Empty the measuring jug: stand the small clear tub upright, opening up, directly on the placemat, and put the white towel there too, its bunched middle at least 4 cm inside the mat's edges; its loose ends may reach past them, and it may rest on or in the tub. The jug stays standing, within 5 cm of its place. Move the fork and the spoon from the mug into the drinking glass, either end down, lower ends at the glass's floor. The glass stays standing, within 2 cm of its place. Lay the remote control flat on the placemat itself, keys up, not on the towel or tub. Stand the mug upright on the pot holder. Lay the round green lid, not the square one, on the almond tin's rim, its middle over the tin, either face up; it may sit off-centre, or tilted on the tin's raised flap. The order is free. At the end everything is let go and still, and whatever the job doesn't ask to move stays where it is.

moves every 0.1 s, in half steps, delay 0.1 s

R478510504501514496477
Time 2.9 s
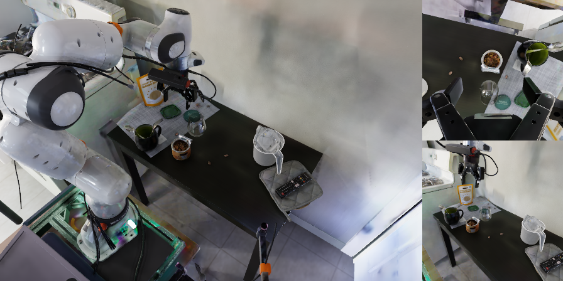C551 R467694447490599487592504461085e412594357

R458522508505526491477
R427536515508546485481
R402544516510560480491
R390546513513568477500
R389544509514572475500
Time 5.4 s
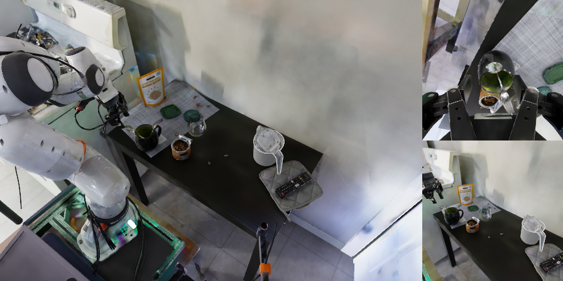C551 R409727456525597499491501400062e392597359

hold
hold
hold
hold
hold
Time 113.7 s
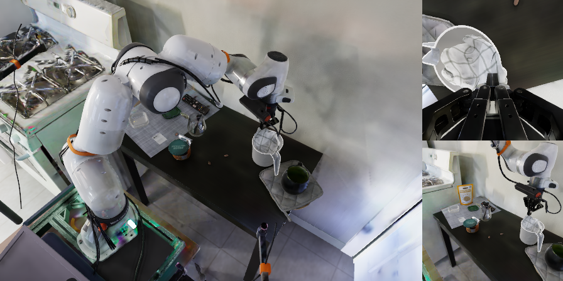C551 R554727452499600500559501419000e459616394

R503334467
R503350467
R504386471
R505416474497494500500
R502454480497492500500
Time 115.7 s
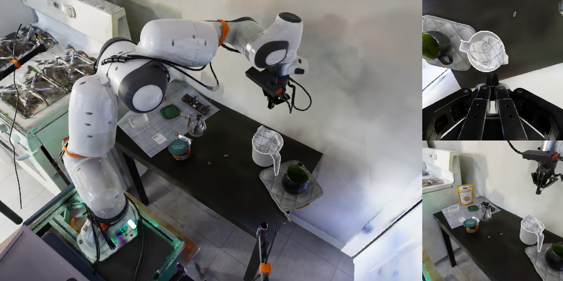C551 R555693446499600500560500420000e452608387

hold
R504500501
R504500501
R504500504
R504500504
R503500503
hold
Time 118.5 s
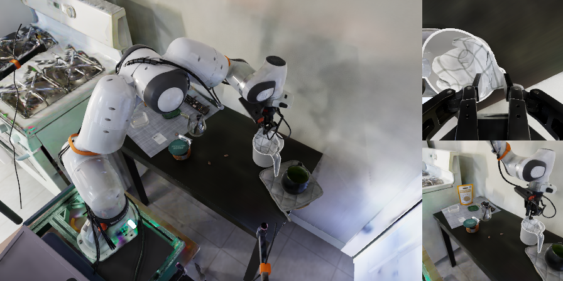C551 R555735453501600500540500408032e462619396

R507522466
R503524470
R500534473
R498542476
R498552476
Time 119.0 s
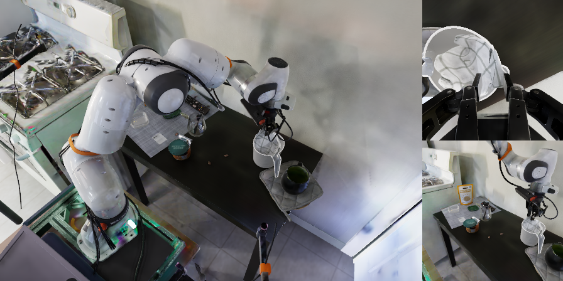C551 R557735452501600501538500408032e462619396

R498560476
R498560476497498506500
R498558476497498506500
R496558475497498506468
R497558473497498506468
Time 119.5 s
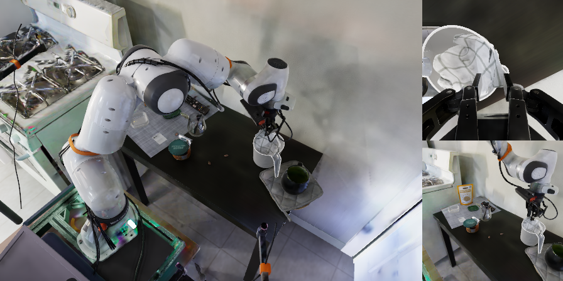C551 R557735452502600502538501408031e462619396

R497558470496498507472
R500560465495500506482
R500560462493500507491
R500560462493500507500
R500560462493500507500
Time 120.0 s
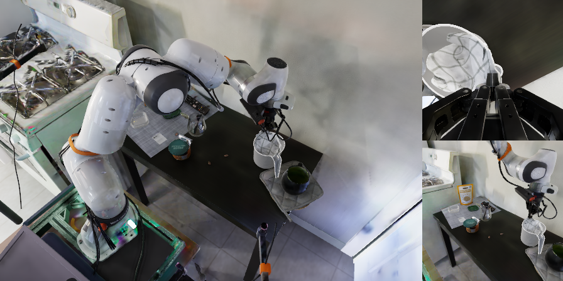C551 R556735453502600503538502408000e462619396

R500560462493500507500
R500560462493500507500
R498560463493500507500
R498560463493500507500
R498560463493500507500
R498560463493500507500
R498560463493500507500
R498560463493500507500
R498560463493500507500
R498560463493500507500
R498560463493500507500
R498560463493500507500
R498560463493500507500
R499544472493500507500
R500528479493500507500
R499512486493500507500
R500496494493500507500
R498476496493500507500
R498458496495500506500
R497442494496500504540
R494432489494500503540
R494448489494500503540
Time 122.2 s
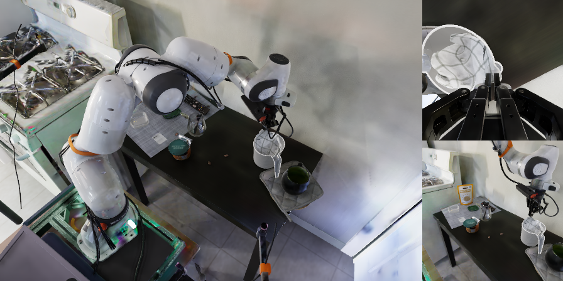C551 R556730453501600502538502408009e461618395

R494466489494498503540
R494484492494500503540
R494496492494500503540
R495498493494500503539
R497498492494500503530
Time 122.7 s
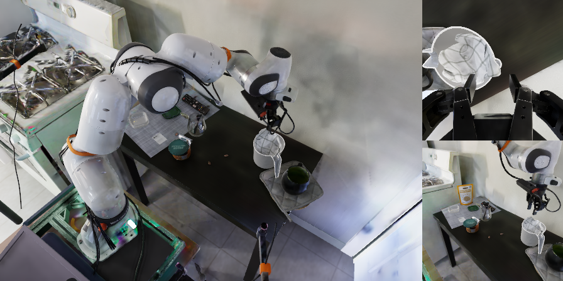C551 R556725453500600502538502408059e459616394

R497498494496500504520
R500496497497500503511
R504496501
R504498504
R504502504
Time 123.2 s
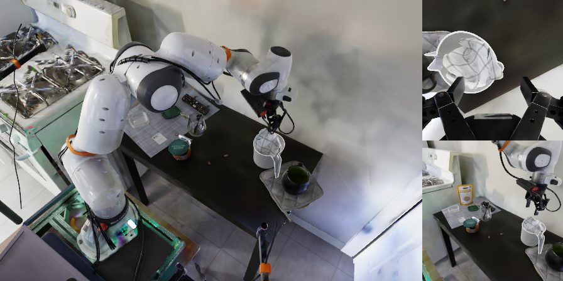C551 R555724451499600500538500408080e459616395

R503504503
R503506503
R503506503
R502504504
R502502504
R500502503
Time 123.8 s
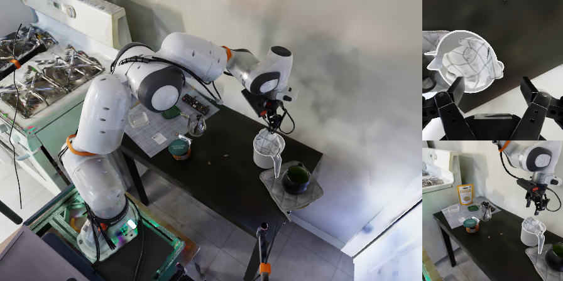C551 R555725452499600500538500408080e459616395

hold
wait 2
R501512501503506500500
R503524500503510500500
R507536498501516499500
R510544498501520499500
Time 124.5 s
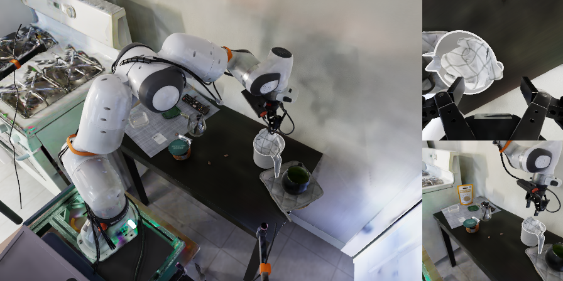C551 R555726452498600500537501407080e460617395

R513544501501522496500
R511542502501520496500
R510530504501516496500
R507524504501512496500
R506520505501508496500
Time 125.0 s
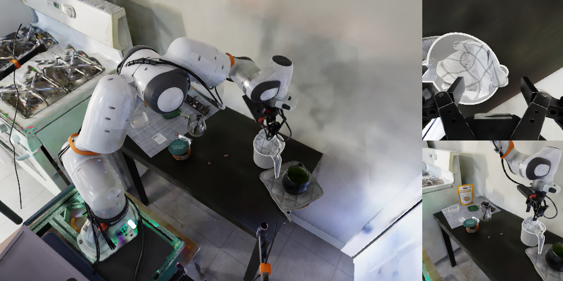C551 R556734451497600500529500404080e462619397

R506518505501508496500
R506520505501506496500
R506522505501506496500
R506522505503506497500
R506518505503506497500
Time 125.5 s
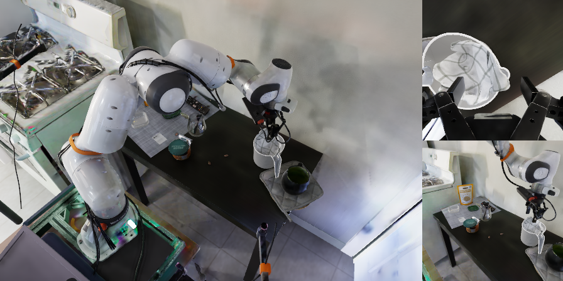C551 R556737451497600499528500404080e463621398

R506512505503506494500
R507506504503506494500
R506504505501506496500
R504502504501506496500
R504502504501506496460
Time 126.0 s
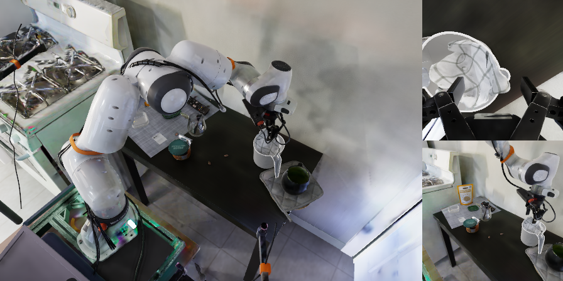C551 R557738451498600500528500404080e464622398

R503502503501504496460
R500504500501502499460
R497502497500502500460
R496502496500502500460
R496502496500500500460
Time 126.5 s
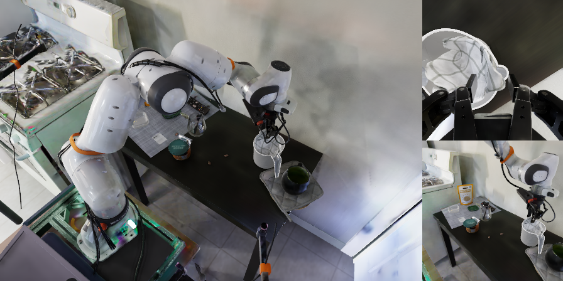C551 R557739452499600501526501403042e464622398

R497500494500500500463
R497500492500500500473
R497500489499500501480
R497500489499500501480
R495500490499500501480
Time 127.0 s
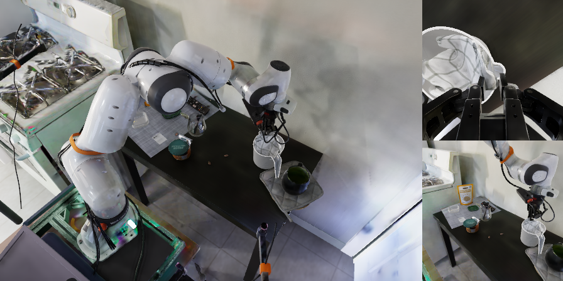C551 R557739453500600501526501403020e463622399

R497500492
R497500492
R497500494
hold
hold
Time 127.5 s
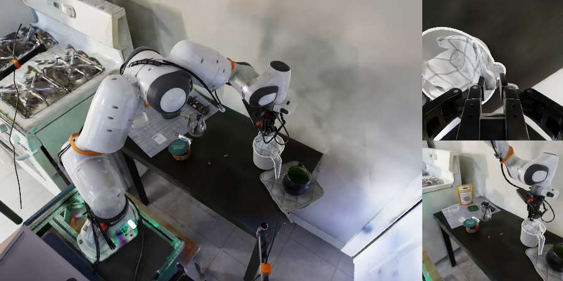C551 R557739452499600501525501403020e463621398

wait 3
R501492499
R500482497
R501474496
R503464494
R505454491
R507448490
R505444488
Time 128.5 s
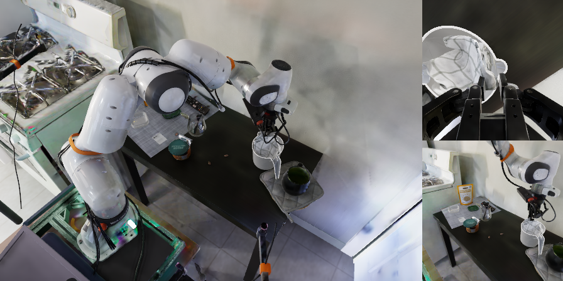C551 R557736450499600500524501403020e463620397

R505442488
R503454494
R501466501501494499490
R500478506501494499490
R499484510500494500490
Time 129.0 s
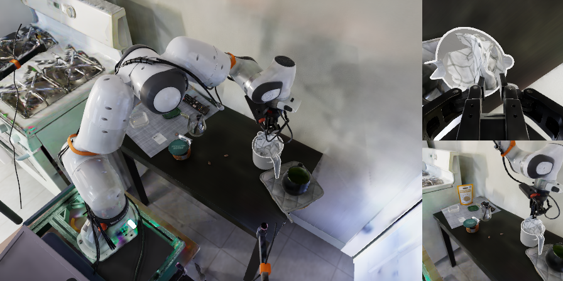C551 R558730447499600501523501403020e461618395

R499484510501494499490
R500484511501494499490
R500484511
R500486511
R499492510
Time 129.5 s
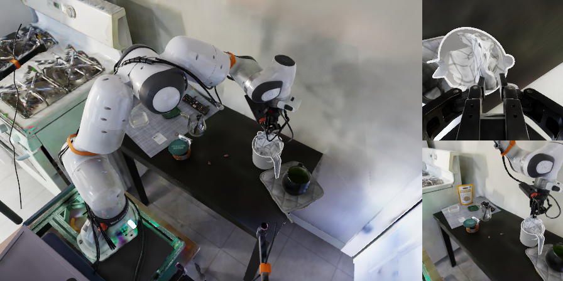C551 R558729447499600501525501403020e461617395

R499496507
hold
hold
hold
hold
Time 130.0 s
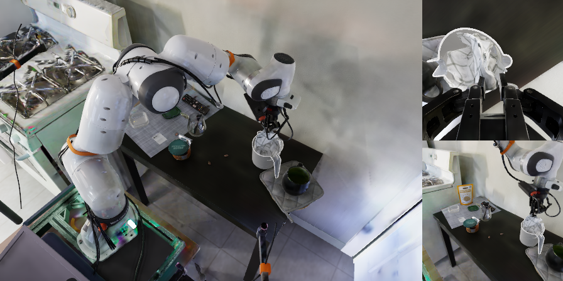C551 R557728448499600501526501403020e460617395

hold
R503502500
R503502500
R504502501
R504502501
R504502501
R503502500
R503504500
R503504500
R503504500
R503502500
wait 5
R498480493
R498462485
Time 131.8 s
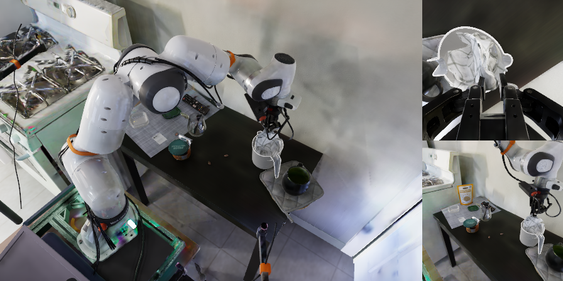C551 R558728448499600501526501403020e460617394

R498442479
R493426472
R490414472499500499490
R487408472
R488400478
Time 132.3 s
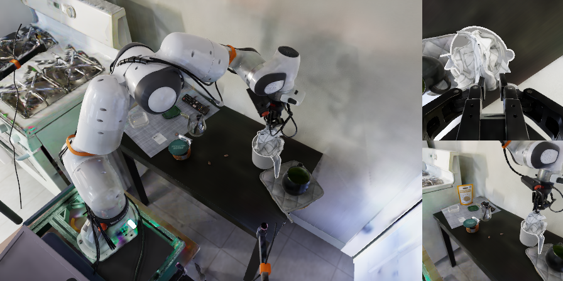C551 R559719445499600501525501403020e459614392

R488394481
R491390483
R492390485
R494402486
R495416487
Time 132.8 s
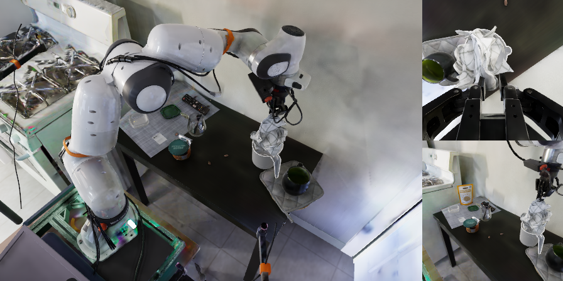C551 R559700443499600500525500403020e454610389

R495448490
R494472492
R495490493
R495498493
R495498493
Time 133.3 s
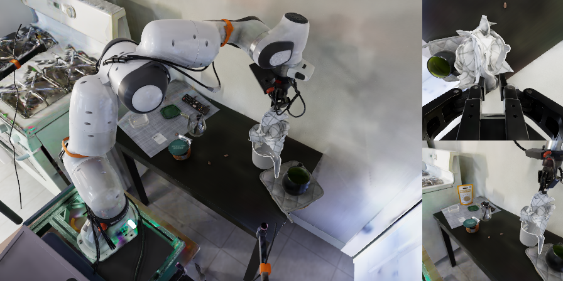C551 R559692443500600500525501403020e453608387

R495498493
R494498495
R494498497
R493498499
R492498500
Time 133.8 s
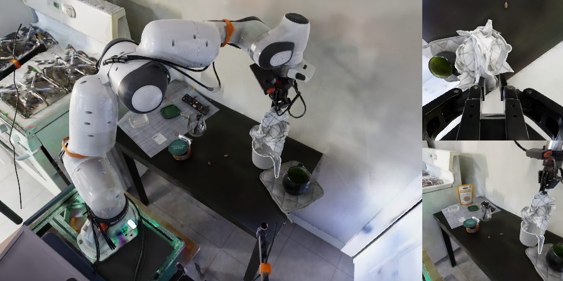C551 R559691442500600500525500403020e453608387

R492498500
R493498499
R496500499
hold
hold
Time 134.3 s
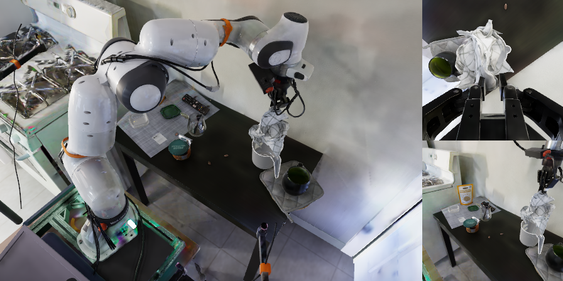C551 R558691442500600500525500403019e452608387

hold
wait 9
R503474503
R503446503
R486406503
R466376504
